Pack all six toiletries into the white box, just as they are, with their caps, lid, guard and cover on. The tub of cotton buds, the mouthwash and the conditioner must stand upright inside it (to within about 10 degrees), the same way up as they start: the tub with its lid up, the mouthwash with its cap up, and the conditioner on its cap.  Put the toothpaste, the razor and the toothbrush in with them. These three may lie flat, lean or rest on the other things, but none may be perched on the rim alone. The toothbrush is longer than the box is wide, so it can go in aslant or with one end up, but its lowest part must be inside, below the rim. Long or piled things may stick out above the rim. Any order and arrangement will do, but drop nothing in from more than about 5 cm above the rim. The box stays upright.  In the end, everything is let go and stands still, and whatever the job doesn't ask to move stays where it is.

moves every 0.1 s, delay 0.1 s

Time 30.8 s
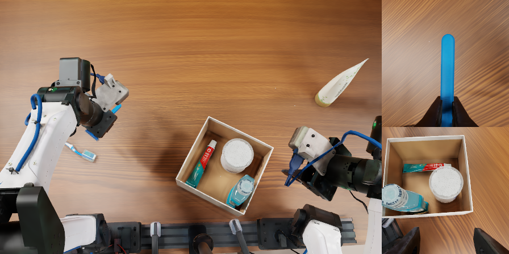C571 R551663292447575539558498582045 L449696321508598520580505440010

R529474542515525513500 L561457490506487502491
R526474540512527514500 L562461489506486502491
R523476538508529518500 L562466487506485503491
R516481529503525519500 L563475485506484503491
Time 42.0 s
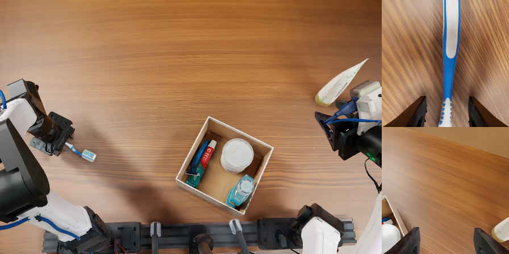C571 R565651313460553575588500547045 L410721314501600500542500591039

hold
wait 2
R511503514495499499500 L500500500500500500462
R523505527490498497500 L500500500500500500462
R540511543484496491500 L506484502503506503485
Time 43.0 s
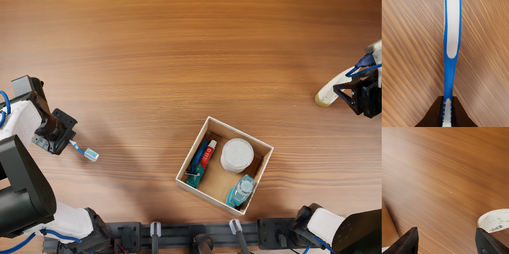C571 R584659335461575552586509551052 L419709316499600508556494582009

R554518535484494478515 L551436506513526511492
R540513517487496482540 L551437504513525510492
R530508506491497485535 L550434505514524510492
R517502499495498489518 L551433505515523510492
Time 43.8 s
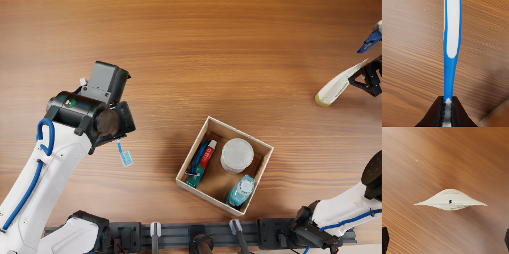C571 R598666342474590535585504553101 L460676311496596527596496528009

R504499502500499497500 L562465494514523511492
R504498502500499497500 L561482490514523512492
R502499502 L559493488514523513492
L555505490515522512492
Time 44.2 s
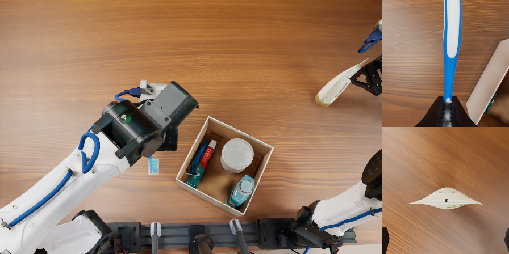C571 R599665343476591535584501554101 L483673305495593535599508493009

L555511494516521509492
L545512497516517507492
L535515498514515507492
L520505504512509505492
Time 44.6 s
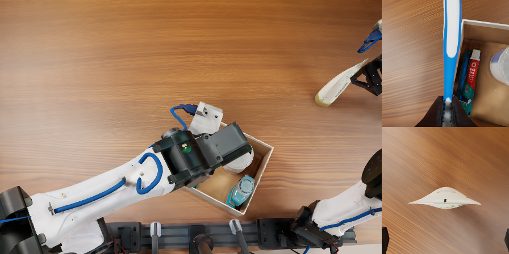C571 R599665343477591535584501554101 L502679301501588547595515471009

L512495509511505502492
L504490510509502501492
L500492507507501501492
L499493504505500501492
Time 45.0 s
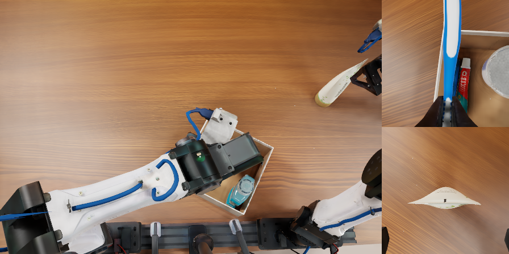C571 R599665343477591535584501554101 L506680303502585552593517468009

L499494503505500501492
L499494503504500501492
L499494503504500501492
L499495503503500500492
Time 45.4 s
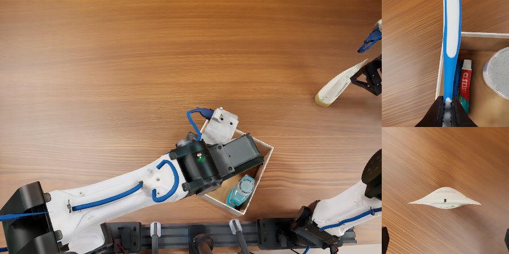C571 R599665343477591535584501554101 L505680303502584554593519468009

L500495502
L500496501
L500497500
L500497500
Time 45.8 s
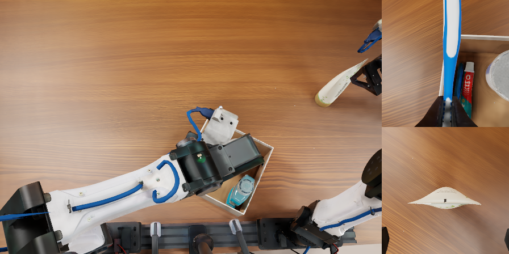C571 R599665343477591535584501554101 L505679304501583555593520468009

L500497500
L500498500
L501497500
hold
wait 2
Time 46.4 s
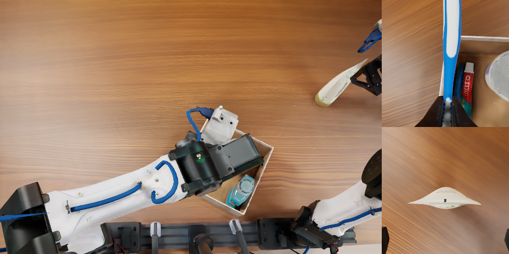C571 R599665343477591535584501554101 L505679304502583555593520468009

hold
R492516500499499502500 L498518498499500503492
R485533501497498503500 L495536496498500506492
R481546503495498503500 L491553495497500507492
R482546505496499503500 L490561496497500508492
R489538506497502502500 L492559497497499507492
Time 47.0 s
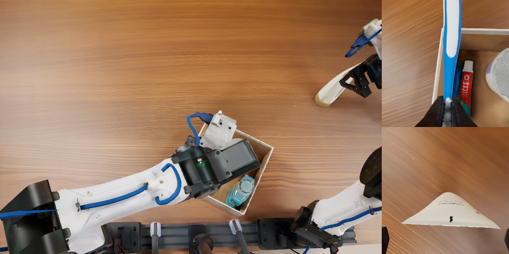C571 R595675347475591534581501558101 L505690303502583555593520468009

R494534504497504502500 L492554498498499506492
R499523503498504501500 L494543499499499504492
R503513502500505500500 L494536499499499503492
R503508499499504500500 L499522501500499501492
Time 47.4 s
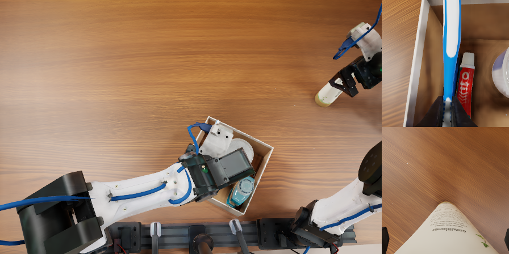C571 R595681350476590536582499557101 L506703303502583555593520467009

R501508496498503501500 L502511502500499500492
R500508494497503501500 L500507502
R500508494497503501500 L498508501
R500508494497503501500 L498508500
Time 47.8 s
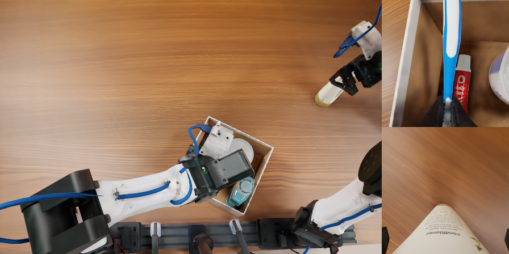C571 R595681351476590537583499556101 L507704304503583556593518468009

R500508494497502501500 L497508500
R500507495 L497508500
R501505497 L497508500
R501503498 L497507500
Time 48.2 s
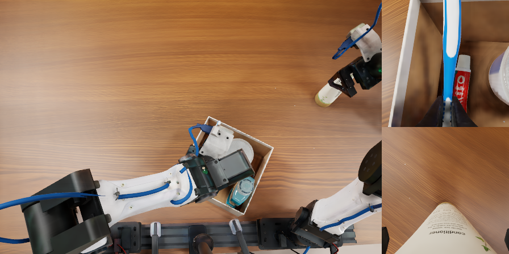C571 R594683349475590535583501555101 L506704304503583556593519468009

L498505500
L499503500
hold
hold
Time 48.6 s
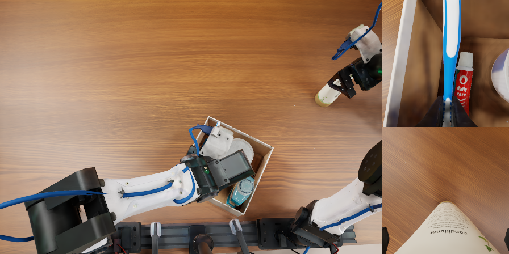C571 R595683349476591535584501555101 L506706303501583555592520467009

hold
hold
R500499500501500500460 L500500500500500499514
R500500500500500500460 L499500500500500499512
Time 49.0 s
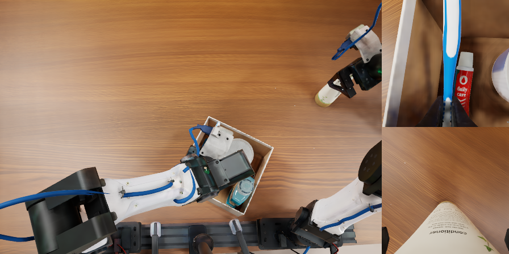C571 R595683349476591535584501555081 L506706304502583555593519468011

R495476503503497498460 L509479500502501496509
R490452506506494497460 L519457500503502493500
R472436499507490497460 L523434501503501492500
R456425497511487497460 L528416503505500488500
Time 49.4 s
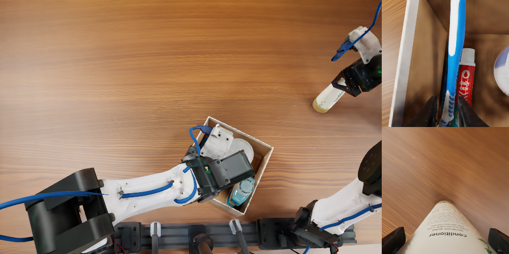C571 R592678347475592530582504557071 L507700303500584555592521467020

R437430483510485498490 L511415507504498490500
R428434475511485498490 L494420510503496493500
R428437474512487499490 L467439517507488494500
R428442470509489500490 L447454525512481494500
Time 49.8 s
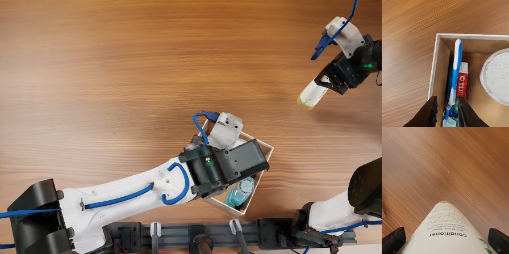C571 R569662339470591529570501571071 L506678304502582557594518471020

R431452464505491501490 L430468531515476494500
R432457462504492501490 L421480533516475496500
R435462455504492502490 L422488534516476496500
R437467449504493502490 L425490533516478497500
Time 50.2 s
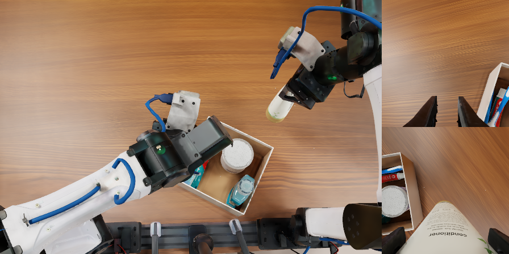C571 R544653325466592521558503582071 L483671316490573568599513501020

R443476441504493502490 L428494530515480498500
R447487435502493502490 L431498528514482500500
R456499433500495501490 L443502523511486501500
R461506435500496501490 L453505519508490502500
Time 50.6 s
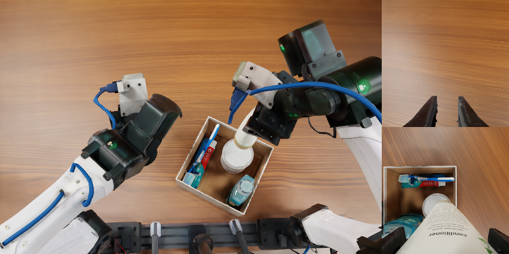C571 R524649302463592516543502590071 L461670327476560576596503528020

R471509446 L474500514506496501500
R479509455501503502490 L489494510505501501500
R488503477502509502490 L499493505503504500500
R493498493503512503490 L500495502501503500500
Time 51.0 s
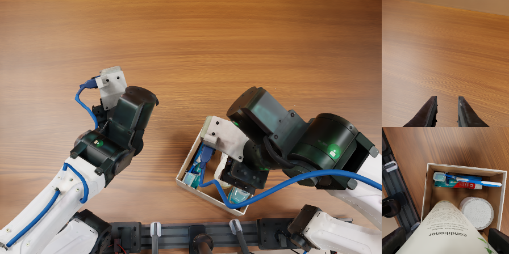C571 R514655284463592511537503593071 L454670332471554579594501534020

R497494503503511503490 L500498499499503500500
R500492504503507503490 L501498499
R500491503503504503490 L501498499
R500491502503502503490 L501498500
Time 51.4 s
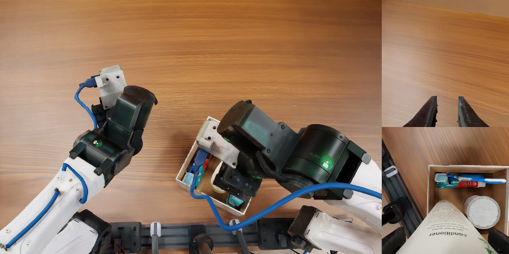C571 R514655285464592515545503589071 L454670332472554579594501533020

R500491501503501503490 L501497500
R499491501503500503490 L500498499
R499492501503500503490
R499492501503500503490
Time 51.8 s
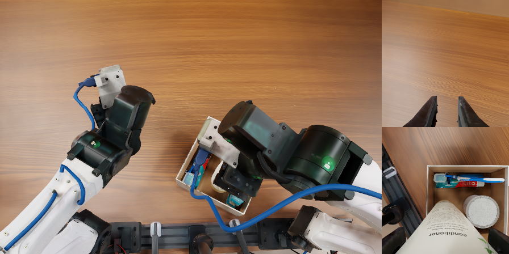C571 R514655285464592516545502589071 L454669332474555580595501531020

R499494501502500502490
R499496501
R498497501
R498497501
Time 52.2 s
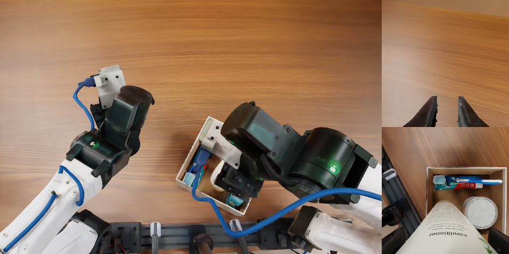C571 R514654285463591517545502589071 L454670332474555579595501531020

R498497501
R499497501
R499498501
hold
hold
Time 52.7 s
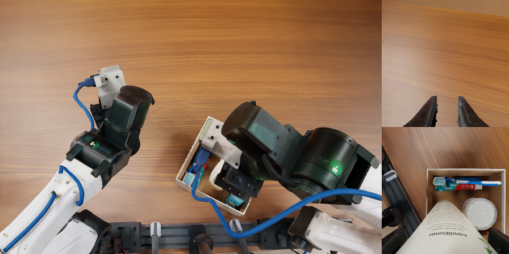C571 R514653285462591518545502589071 L454670332474555579595501531020

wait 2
R503514498
R506528496499500498490
R509542494498500496490
R511549493497500495490
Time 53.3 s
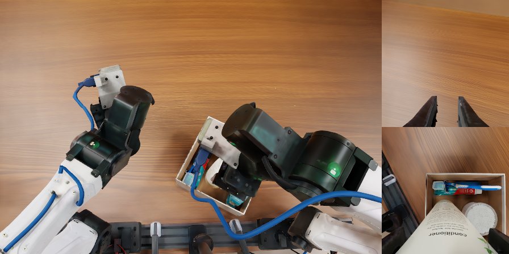C571 R513658285461590519545501589071 L454670332474555579595501531020

R507548495497500496490
R507548495497500496490
R507546496497500496490
R507544496498500497490
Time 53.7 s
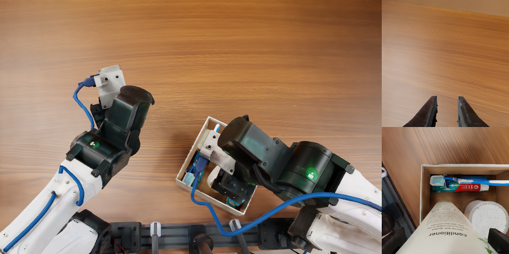C571 R513671285462591518545501589071 L454670332474555579595501531020

R506537496498500497490
R506532496
R504521498499500499490
R503514499500500500490
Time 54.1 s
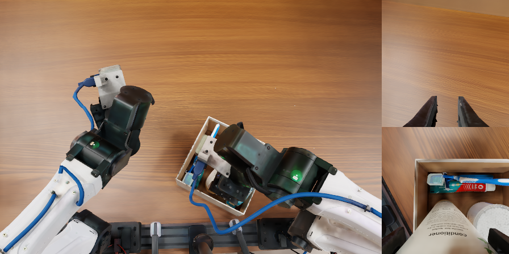C571 R512679286462591518545501589071 L454670332474555579595501531020

R504510498
R506510496
R507511495
R507511496
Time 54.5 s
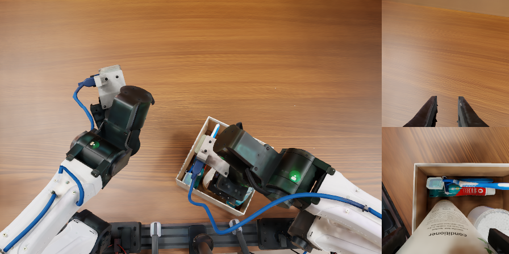C571 R512679286460590519545501589071 L454670332474555579595501531020

R507510496
R507510496
R506508496
R503505498
R502503499
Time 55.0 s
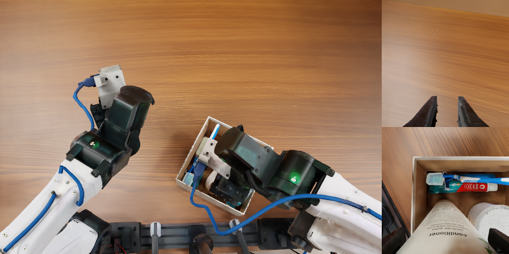C571 R513681285462591518545501589071 L454670332474555579595501531020

hold
hold
hold
hold
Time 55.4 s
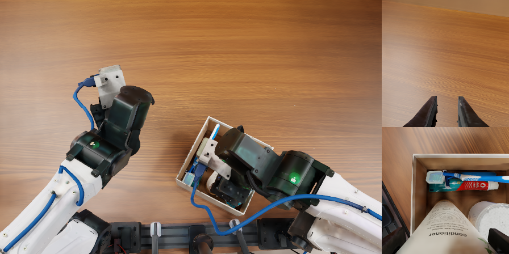C571 R513682285462591518545501589071 L454670332474555579595501531020

R500500500500500500514
R500499500500500500512
R503477501502501503510
R505457502504502506500
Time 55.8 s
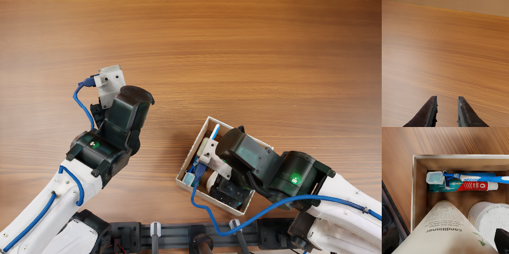C571 R514681285462591518545501589082 L454670331474555579595501531020

R516440498505502507500
R525433495505502506500
R533449484502500503500
R532463478501498501500
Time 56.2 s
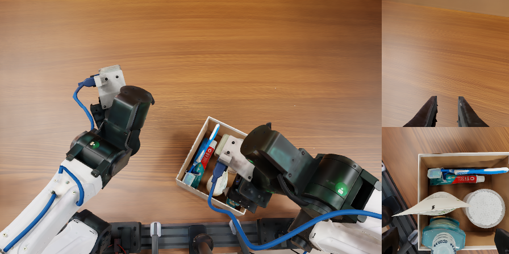C571 R523662282459588523548500588082 L454670331474555579595501531020

R525484478498497498500
R518493484496497496500
R508499491496497496500
R501498496498498498500
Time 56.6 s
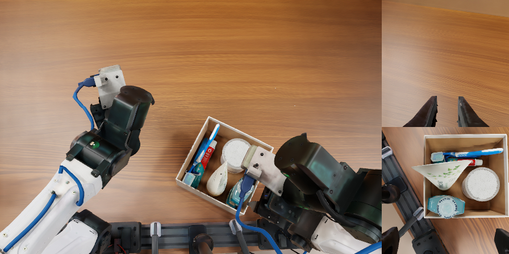C571 R532660275462590520547500588082 L454670331474555579595501531020

R498496499
R498496500
R498496500
R498496500
R499497500
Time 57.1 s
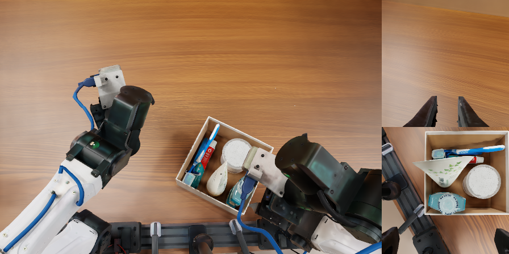C571 R532659275461590520547500589082 L454670331474555579595501531020

hold
hold
hold
hold
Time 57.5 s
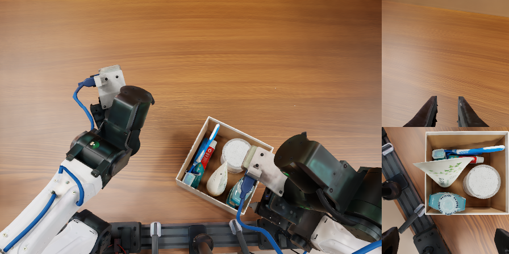C571 R531658275462590519546501589082 L454670331474555579595501531020

hold
hold
hold
hold
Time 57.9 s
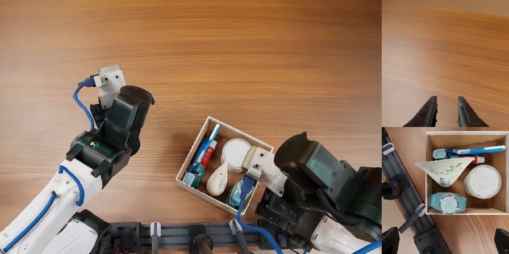C571 R531658275461590519546501589082 L454670331474555579595501531020

hold
hold
hold
hold
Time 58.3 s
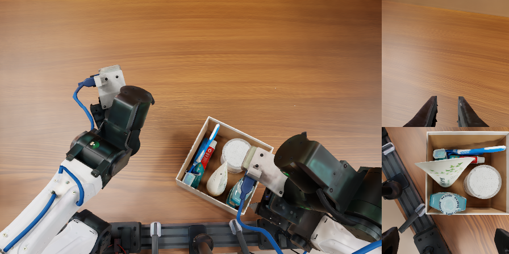C571 R531658275461590519546501589082 L454670331474555579595501531020

hold
hold
hold
hold
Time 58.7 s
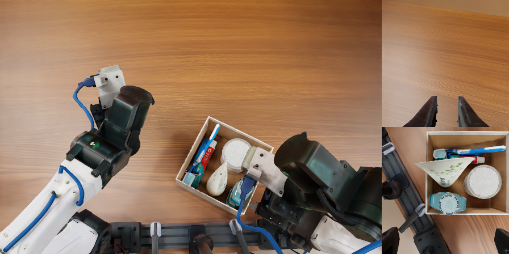C571 R531658275461590519546501589082 L454670331474555579595501531020

done
